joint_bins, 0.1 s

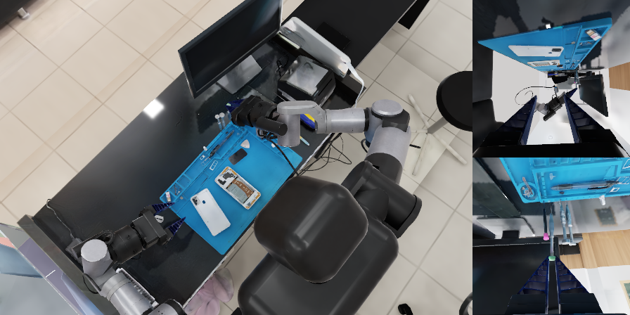R joints -20 -62 29 -115 -15 50 151, 500 -287 156, 74 3 -67, 1 100 5, 14. L joints -43 33 -12 -52 100 94 10, 382 92 138, -15 -87 -47, 98 -17 0, 58. Camera 109 118 1313, 21 -23 -95, -75 -66 0

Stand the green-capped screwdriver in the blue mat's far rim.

135 139 116 128 126 130 110 0 127 133 118 128 139 123 129 144
